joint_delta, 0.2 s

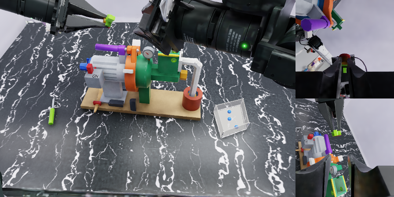R joints 51 69 46 18 -9 -38, 257 26 287, 49 87 -7, 71 -35 62, 34. L joints -5 89 73 -43 57 -77, 309 117 254, 20 -87 -45, 71 -19 68, 11. Camera -104 -8 483, 67 5 -74, 6 -100 -2

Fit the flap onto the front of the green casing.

R483524527482420455501 L499507503505510503489
